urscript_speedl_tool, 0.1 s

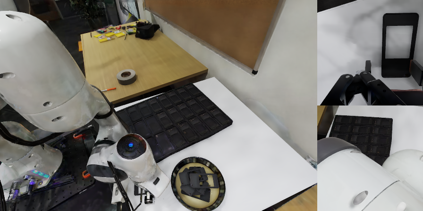R -93 671 189, 2 100 -1, -7 1 100, 63. Camera 696, -7 71 70, 100 10 0

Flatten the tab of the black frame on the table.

speedl(in_tool([-0.064, -0.019, 0.004, -0.02, 0.04, 0.01]), a=5)
rq_move(71)
